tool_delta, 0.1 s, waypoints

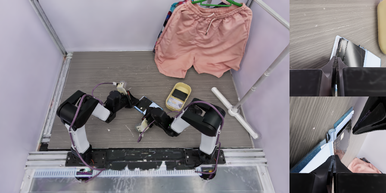R 2 932 450, -61 53 59, -38 -85 36, 2. L -62 923 506, 62 38 69, 74 -59 -33, 0. Camera 949, -1 87 50, 100 2 0

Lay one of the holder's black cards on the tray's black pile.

R500500490501501500498 L487494498503494500500
